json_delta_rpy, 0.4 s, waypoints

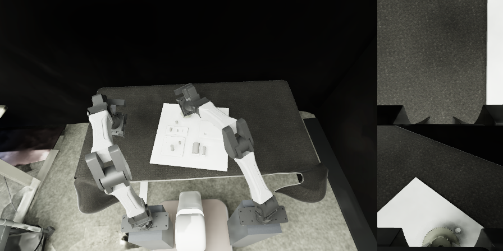R 546 51 51, 63 34 -70, 48 -88 0, 29. L 359 365 138, 37 -5 -93, -14 -99 0, 33. Camera -164 48 996, 55 -1 -84, -5 -100 -3

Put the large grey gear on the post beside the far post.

{"right": {"position": {"x": 3.9, "y": 0.5, "z": -3.0}, "rotation": {"roll": -0.4, "pitch": 1.4, "yaw": 0.1}, "grip": 0.00}, "left": {"position": {"x": 0.2, "y": -0.4, "z": 0.8}, "rotation": {"roll": 0.2, "pitch": -0.2, "yaw": -0.1}, "grip": 0.44}}
